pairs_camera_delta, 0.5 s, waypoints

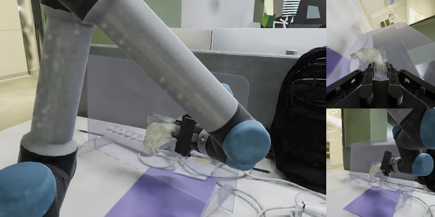R 45 63 883, -46 -13 88, 24 -97 -2, 26. Camera 555, 0 -95 -31

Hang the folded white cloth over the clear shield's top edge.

position x=+10 y=-203 z=-53 rotation rx=+0.1 ry=-0.1 rz=+0.1 grip=-26
